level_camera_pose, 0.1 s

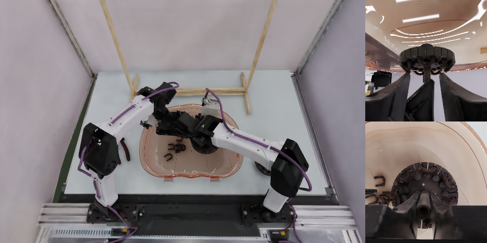R 68 805 444, 24 68 70, 96 -3 -29, 15. L -19 814 452, 39 92 -8, 21 -1 98, 43. Camera 976, -3 85 52, 100 4 0
R517701361524568570596497471015 L495703363539592492521499598043

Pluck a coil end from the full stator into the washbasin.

R517701361524567570596497471000 L496705363540591492522499598043
